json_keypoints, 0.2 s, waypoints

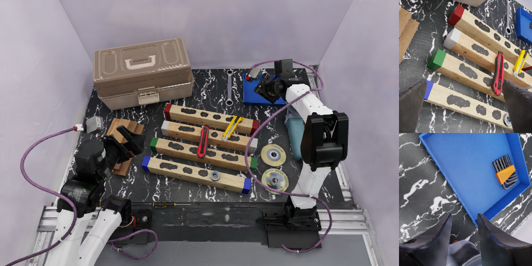R 494 -260 132, 61 22 -76, 74 -51 45, 32. L 198 250 253, 92 -14 -36, 7 -85 52, 91. Camera -179 11 947, 51 2 -86, 1 -100 -2
{"right": {"points": [420.4, -286.4, 223.7, 474.6, -247.3, 120.7, 513.0, -273.7, 144.1]}, "left": {"points": [87.2, 266.8, 296.5, 201.9, 202.5, 281.8, 193.7, 297.5, 224.3]}}

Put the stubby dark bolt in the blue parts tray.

{"right": {"points": [382.6, -263.9, 215.0, 436.3, -233.3, 108.9, 469.4, -267.8, 128.3]}, "left": {"points": [87.2, 266.8, 296.6, 201.9, 202.5, 282.0, 193.8, 297.6, 224.5]}}
